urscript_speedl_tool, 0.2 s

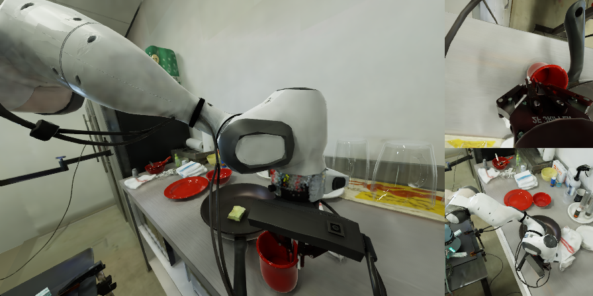R 116 318 247, -2 100 1, -85 -2 53, 5. Camera 394, -3 22 98, 99 13 0

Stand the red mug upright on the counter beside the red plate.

speedl(in_tool([-0.014, 0.051, -0.196, -0.01, 0.01, 0.00]), a=5)
rq_move(255)
